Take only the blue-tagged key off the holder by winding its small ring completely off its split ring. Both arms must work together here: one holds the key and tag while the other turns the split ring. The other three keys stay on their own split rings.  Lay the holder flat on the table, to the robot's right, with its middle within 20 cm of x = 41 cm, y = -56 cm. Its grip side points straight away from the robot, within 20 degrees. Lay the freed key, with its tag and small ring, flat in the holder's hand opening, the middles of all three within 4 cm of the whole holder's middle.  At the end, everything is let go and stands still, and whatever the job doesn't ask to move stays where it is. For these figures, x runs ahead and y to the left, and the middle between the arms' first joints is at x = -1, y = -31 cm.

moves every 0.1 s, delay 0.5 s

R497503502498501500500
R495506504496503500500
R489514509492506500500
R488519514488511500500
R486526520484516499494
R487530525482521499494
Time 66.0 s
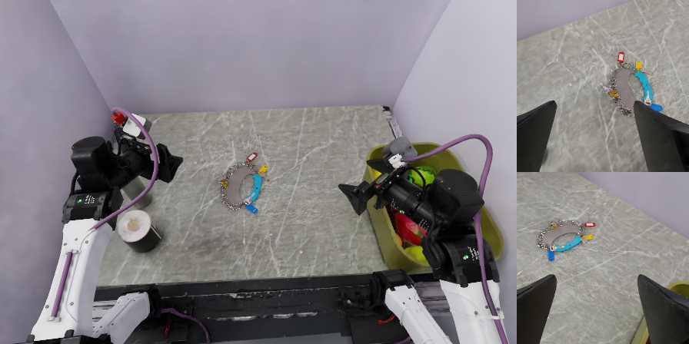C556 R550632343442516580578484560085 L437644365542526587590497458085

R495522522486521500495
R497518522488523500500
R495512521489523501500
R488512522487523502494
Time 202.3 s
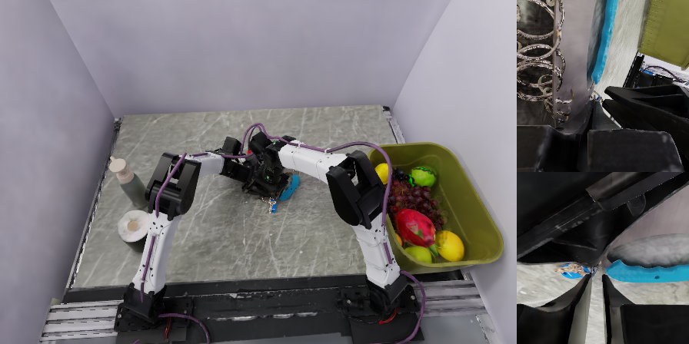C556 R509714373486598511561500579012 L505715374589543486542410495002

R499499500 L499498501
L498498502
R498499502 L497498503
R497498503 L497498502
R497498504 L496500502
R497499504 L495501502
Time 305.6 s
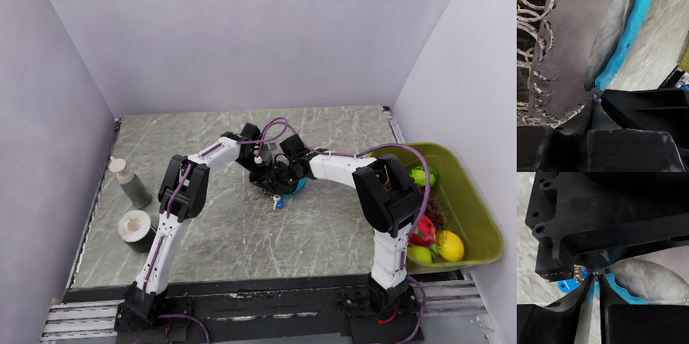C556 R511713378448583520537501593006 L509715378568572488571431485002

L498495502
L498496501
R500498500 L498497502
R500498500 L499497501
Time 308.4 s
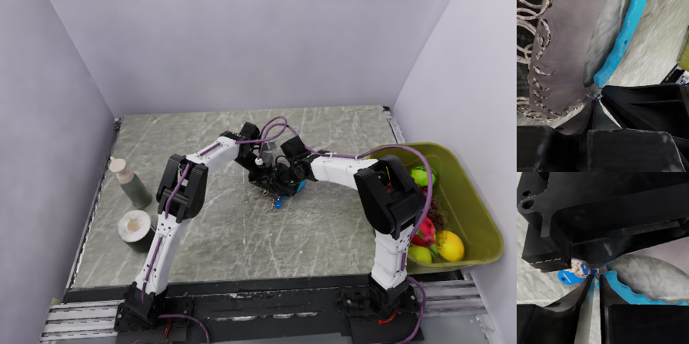C556 R511714376449584520538501593006 L509713378568572488571431484002

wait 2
L500501500499500496499
L500502500498500492499
R498499501 L500502499497500488499
R497499502 L499502498496500486499
R496499503 L501501497496500485499
R495499504 L503499498497501484499
R494499505 L504497497498501487499
R494500507 L504497497499501490499
R494500507 L503498497500501494499
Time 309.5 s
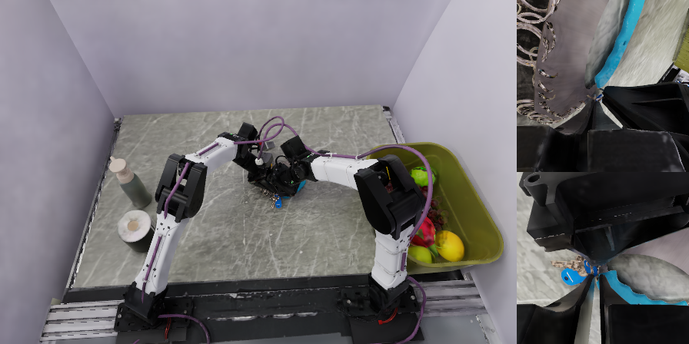C556 R511713376449584520538501593006 L508714378573568488566426486002

R494499507 L502498496500501496499
R494499507 L501499496499501497499
R494499507 L501499496499501497499
R494500506 L501501496
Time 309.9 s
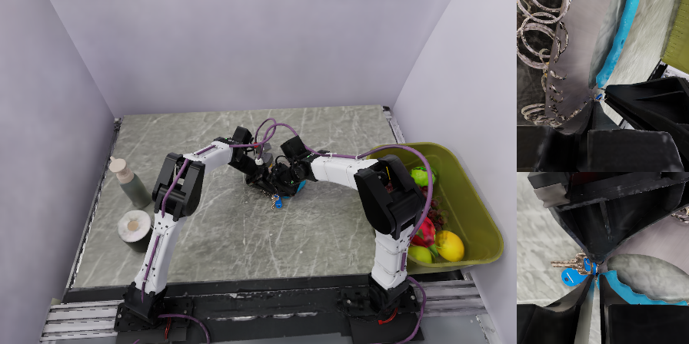C556 R511713376449584520538501593006 L508715378579560487558420488002

R494500506 L500501497
R495501505 L500500498
R497504502
R499507499
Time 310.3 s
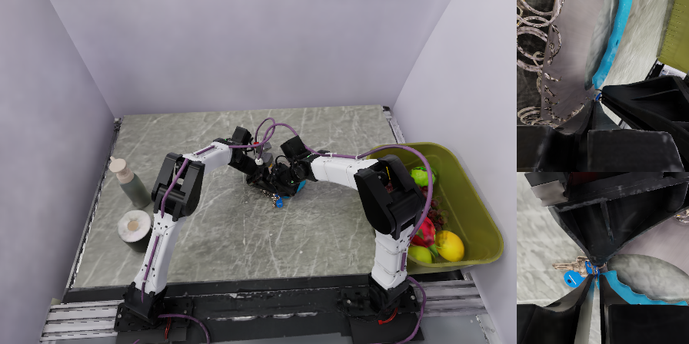C556 R511713376449583520538501593006 L508714378581558488556418487002

R501507498
R500503499
R501502499
hold
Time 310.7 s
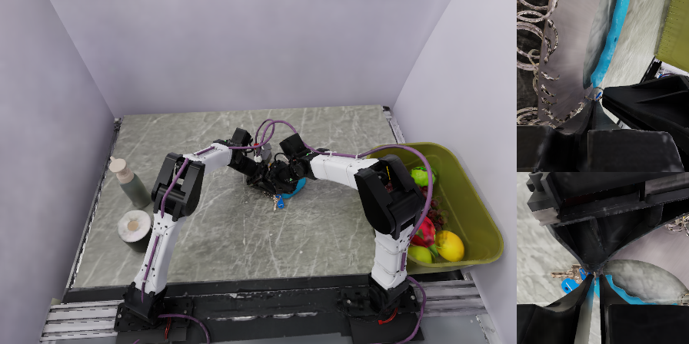C556 R510712378448582522538500593006 L509714377582556486555417488002

R501502499
hold
hold
hold
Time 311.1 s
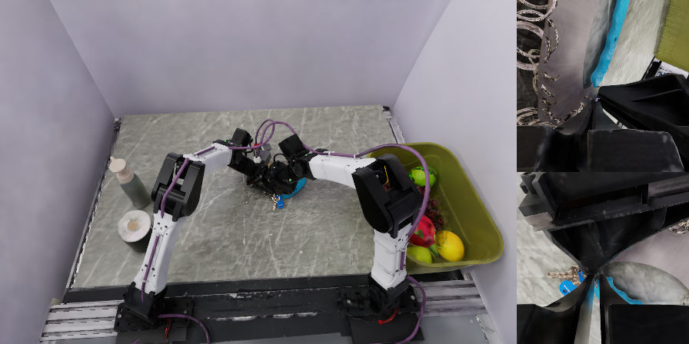C556 R510713378448583521537500593006 L509714377582556486555417488002

R501502499
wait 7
R501501499500500499493
R501501499500500499493
hold
L500499500
L499499501
hold
hold
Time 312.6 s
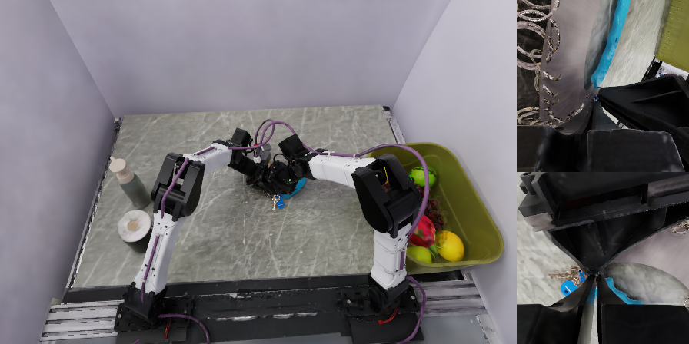C556 R509713378448583521538500593003 L508714377581556487555418488002

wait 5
L500499500
L499499500
L499500499
L499500498
hold
L499500498
L499500498
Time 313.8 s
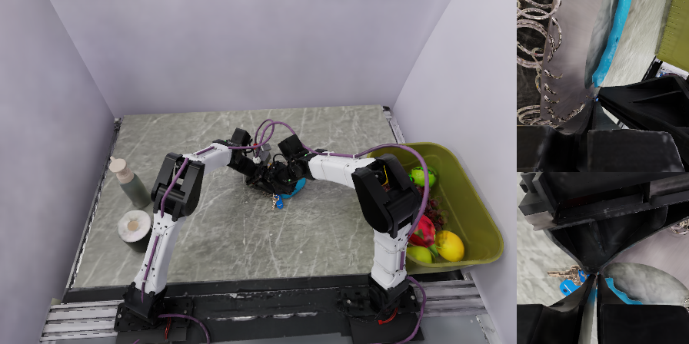C556 R509713378448583521538500593003 L508714377581557487556418488002

L500500498
L500500498
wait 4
L500500498
L499501497
L499501497
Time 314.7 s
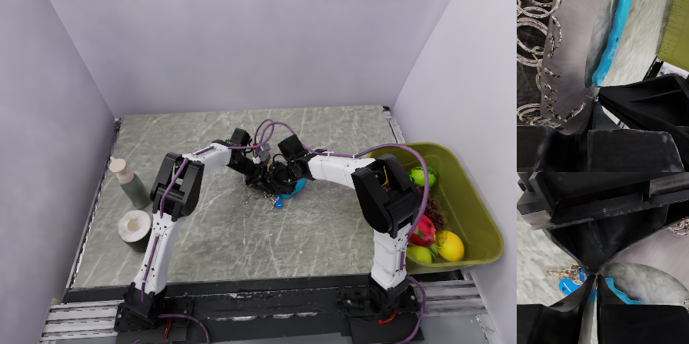C556 R509713378448583521537500593003 L508714377581557487556418487002

L499502497
L499501498
hold
hold
hold
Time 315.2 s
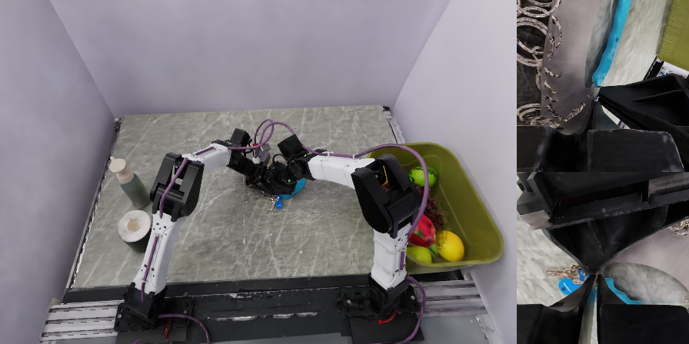C556 R509713377448583520537500593003 L507714377581557487556418487002

hold
hold
hold
hold
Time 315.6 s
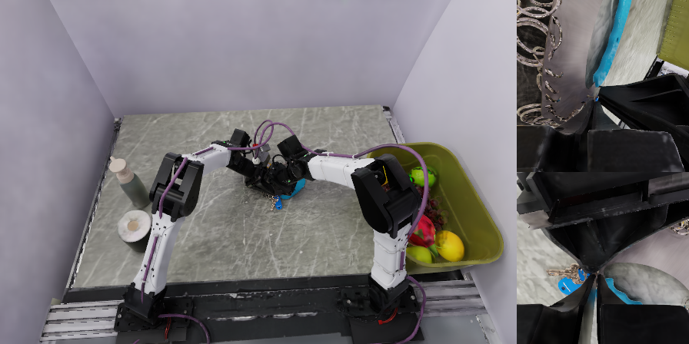C556 R509713377448583520537501593003 L507714377581557487555418487002

hold
L500500498
L501500498
L501500498
L501501498
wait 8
L500501498
L500501497
L500501496
L500500496
R500499502 L500499498
R500499503 L500498499
R500499503
R500499503
R500499503 L500498499
R500499503
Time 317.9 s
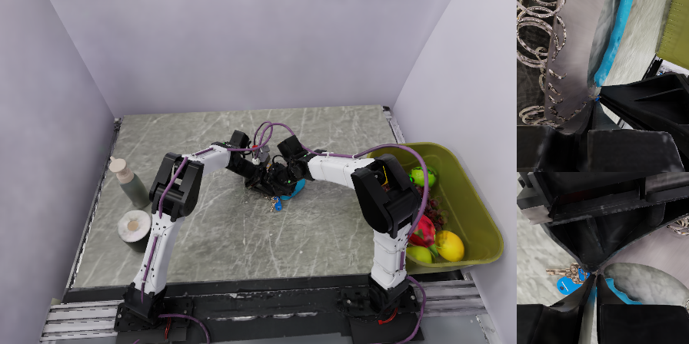C556 R509713376448583519537502593003 L507715376582556486554417488002

R500499503
R500499503
R500499503
R500499503
R500499503
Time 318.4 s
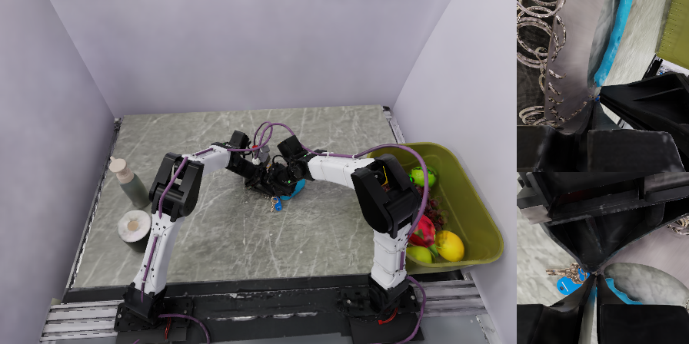C556 R509713376448583519537502593003 L507715376582556487554417488002

R501499503
R501499502
R501499502
R501499502
R501499502
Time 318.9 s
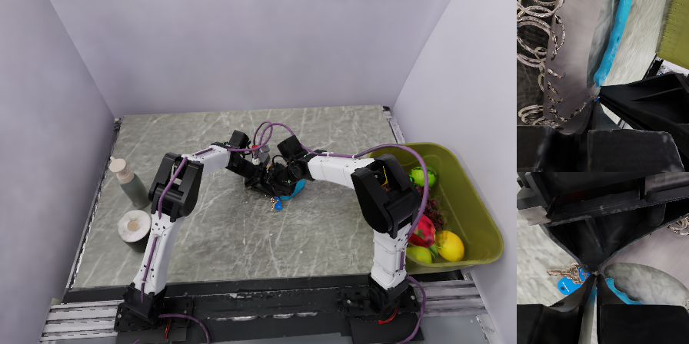C556 R509713376448583519536502593003 L507715376582556487555417487002

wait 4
L500501500
L499502500
L499503501
L499503501
L499504500
L499505500
L499505500
L499505500
L499505500
L499505500
L499505500
L499505500
L499505500
L499505500
L499505500
L499505500
L499504500
L499504499
L499504499
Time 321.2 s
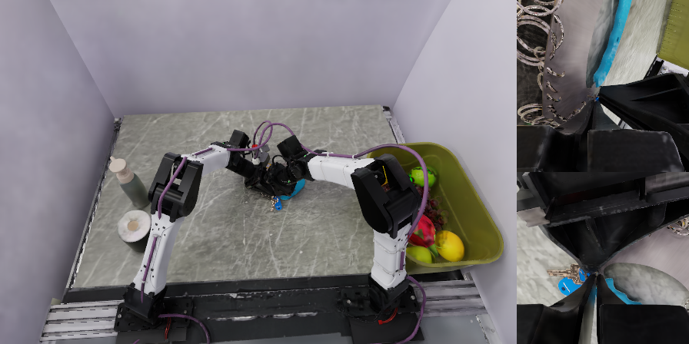C556 R509713376448583519537501593003 L507715376582556488555418487002

L499504499
L499504499
L500505499
L500506499
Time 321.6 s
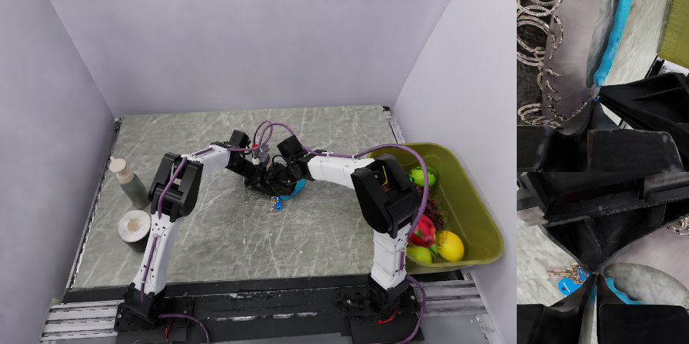C556 R509713376448583520537501593003 L507715376582556488555417486002

L499507499
L499508499
L499509499
L499509500
L499509499
L499508500
L499507500
L499507500
L499507500
L499507500
L499507500
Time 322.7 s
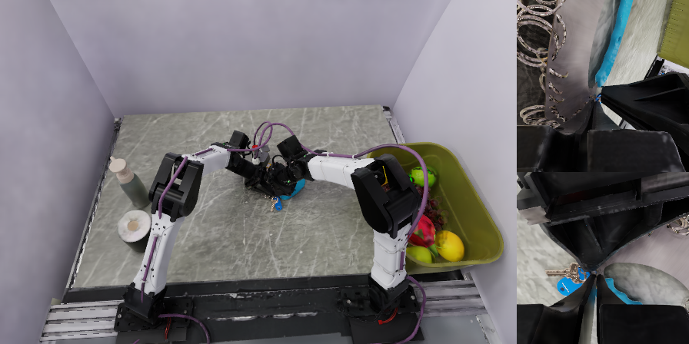C556 R509713377448583520537501593003 L507715376582556487554417486002

L499506501
L498506501
L498506501
L498505501
L498505501
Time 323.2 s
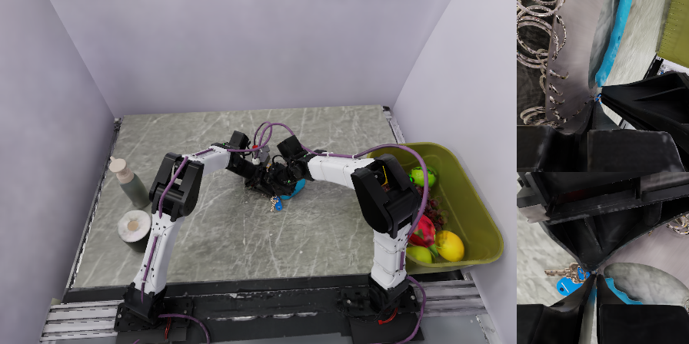C556 R509714377449583520537501593003 L507716376583554487553416486002

L498505501
L498505501
L498505501
L498505501
L498505501
L499505501
R500499500501500505498 L499503501501500505499
R500499500503499508498 L500501501502500508499
R501499499504499512498 L501499500504501511499
R502499497505499514498 L502499498505501512499
R503499494505499514498 L501498497505502513499
R503499494505499514498 L500497497505502513499
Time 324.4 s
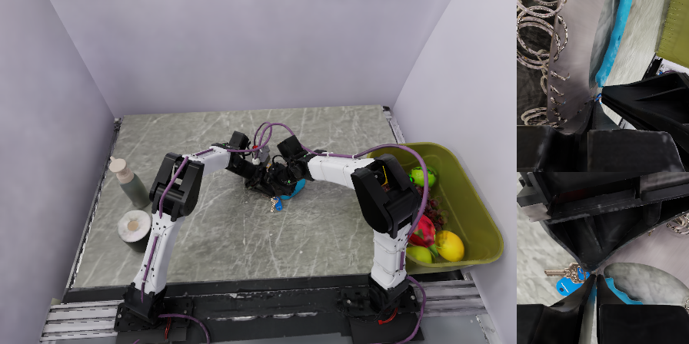C556 R509714377449583520537501593002 L507716376583554486553416487002

R503500494505499514498 L500495497506503513499
R503500494504500515498 L500495497506503513499
R502500493504500515498 L500496496504503509499
R502500493504500515498 L499496496502502506499
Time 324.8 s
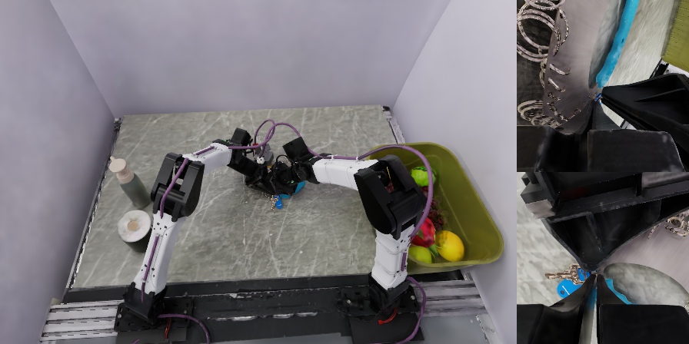C556 R509713378440576524537500593002 L507715377578562488560421487002

R501501493502500511498 L500497495501502503499
R501501493500500507498 L499497495
R501501493498500504498 L499497495
R501501493498500503498 L500497495
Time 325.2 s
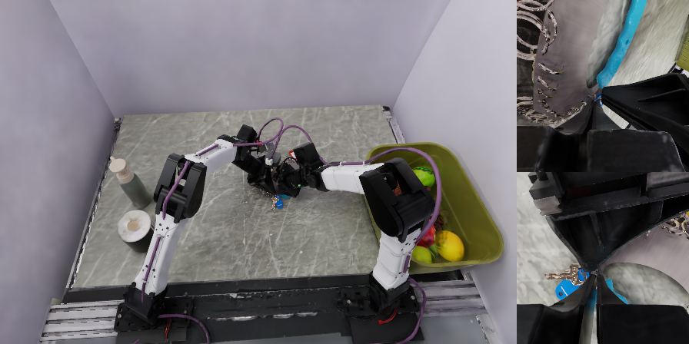C556 R510712378430566528537499593002 L508714378569572490570430482002

R501501493498500503498 L500497495
R501501493498500503498 L499497496
R501501493 L499497497
R501501494 L499497497
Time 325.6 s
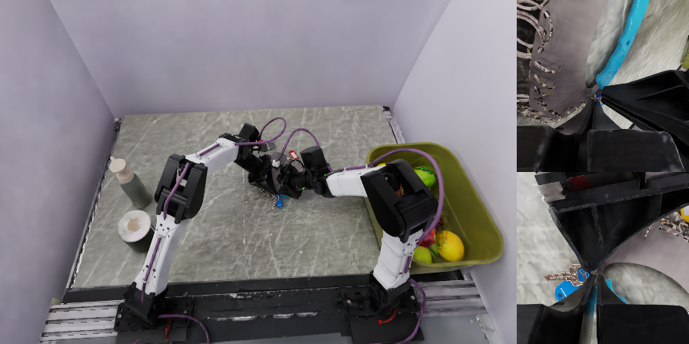C556 R510712378426560530536499593002 L508714378568573491570431482002

R502501495 L500497497
R501501495 L500497498
R501501496 L500497499
R501501497 L500497499
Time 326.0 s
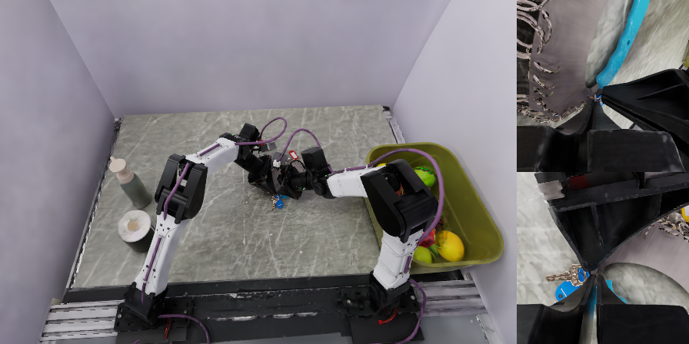C556 R510712378424558530536500593002 L508714377567573490571432481002

R501501498 L500497500
R501501498 L500497500
R501502498 L500497500
R500501499 L500497501
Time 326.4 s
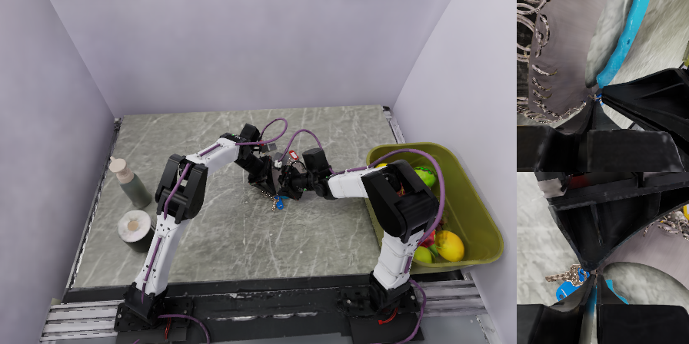C556 R511712377424558529537501593002 L508714377567573489571432481002

R500501499 L500497501
L500497501
L500497501
L500497501
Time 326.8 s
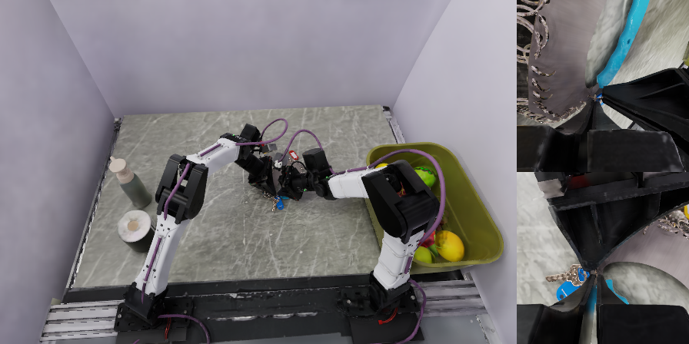C556 R511712377424558529537501593002 L508714376567573489571432481002

L500497501
L500497501
L500497501
L500497501
L500497502
L500497502
L500497502
R501501500501500502498 L500497502501500499499
R501500500502500504498 L500498502500500498499
R501500500503500507498 L500498502
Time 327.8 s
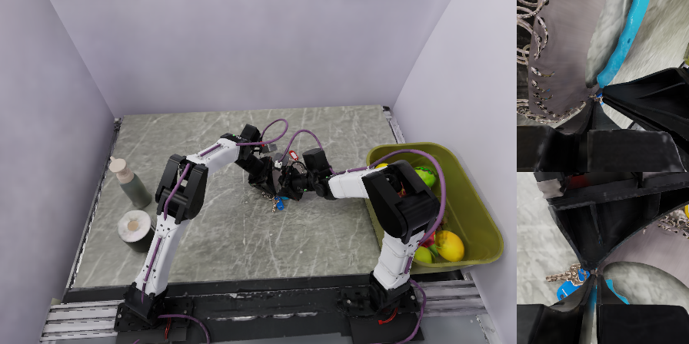C556 R511712376424558529536502593002 L508714376567574489571432481002

R502499500504500508498 L500498502500499497499
R501499500504500510498 L500498502499499496499
R501498500504500510498 L500498503499499496499
R501498501505500510498 L500499503498499496499
R501498502505500511498 L499499504498499496499
R500498502505500511498 L500499502498499495499
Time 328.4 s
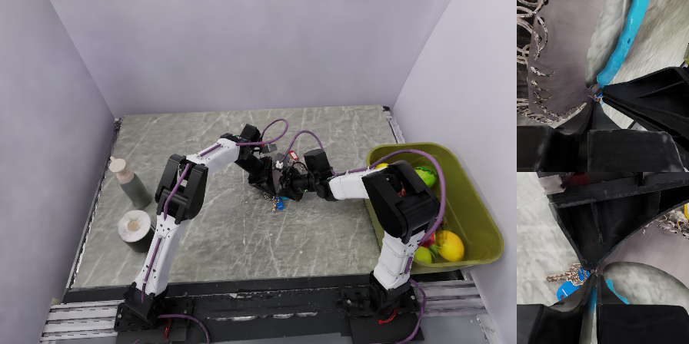C556 R511712376421554530536501593002 L508714376567573489571432481002

R500500501505500511498 L501500501498499496499
R500501501505499511498 L500502501498499497499
R499500502505499511498 L500501502498499497499
R499500502504499508498 L500501501498499498499
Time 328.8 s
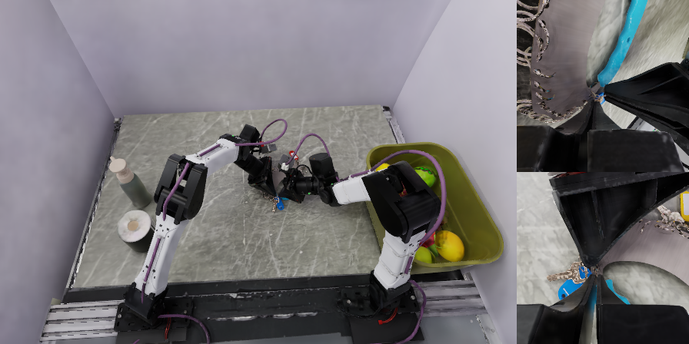C556 R511711376418548532537501593002 L508714376568572489570431481002

R499501501503499506498
R499501500502499504498 L501502499
R499502499502498503498 L502503499
R500503499502498502498 L502503499
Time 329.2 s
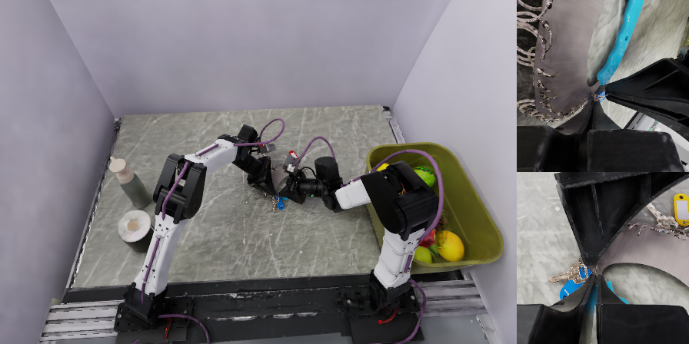C556 R512711376414539534537502593002 L508714376571570488568429482002

R499503499 L502503499
R499502499 L502503498
R500502499 L502503498
L502502498
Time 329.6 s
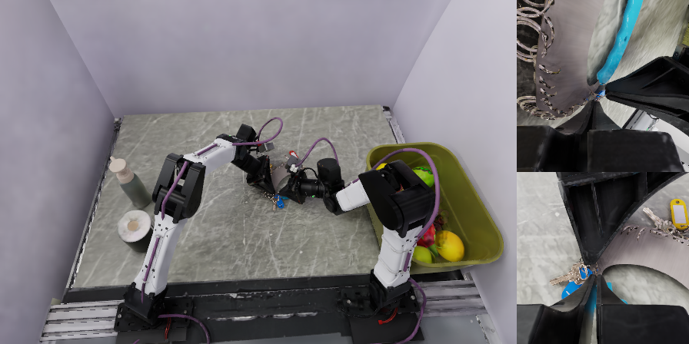C556 R512710376413536535538502593002 L507713377571569488567428483002

L502502498
L502502498
L502501499
L501501499
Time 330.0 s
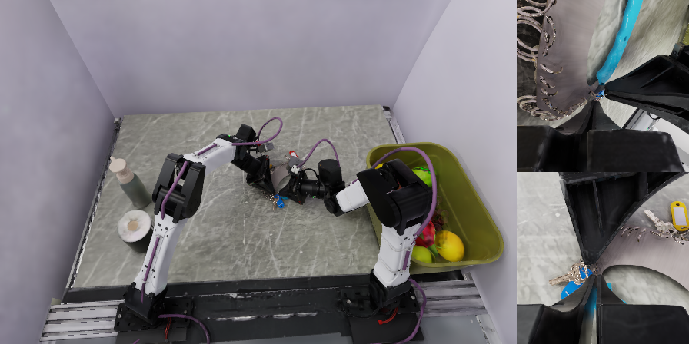C556 R512711376412534534537501593002 L507714377572569489567428484002

hold
hold
hold
hold
hold
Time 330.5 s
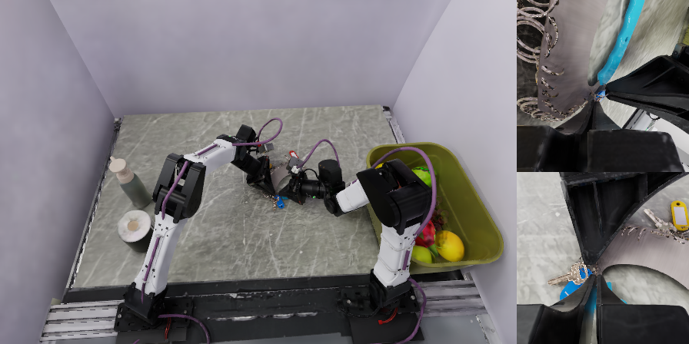C556 R512711376412534534537501593002 L507714377572569488567427484002

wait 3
R499500499500500502498 L501499500500500498499
R499499499501500504498 L500499500500500496499
R499499499502500507498 L500499500500500494499
R499498499503500508498 L500499500499500493499
R499496501504500509498 L499497502499500492499
R498495502504500509498 L498496503500499492499
R498494502503501510498 L498496504499499491499
R498494502503501510498 L498496503499499491499
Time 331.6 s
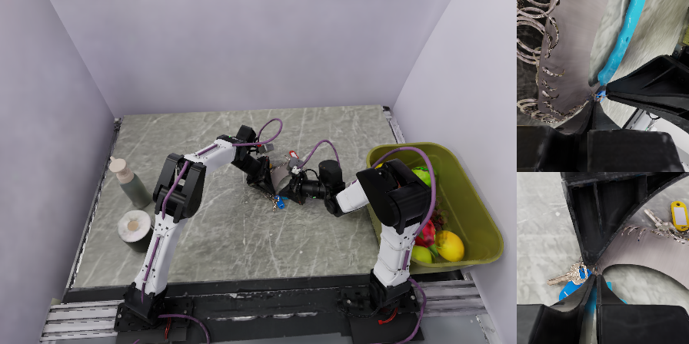C556 R512711376412533534536501593002 L508715376572568488566427484002

R498494501503501510498 L499495504499499492499
R498493501503501510498 L499495503499499491499
R498493501503501507498 L499495503499499493499
R498493501502500505498 L500495503500499494499
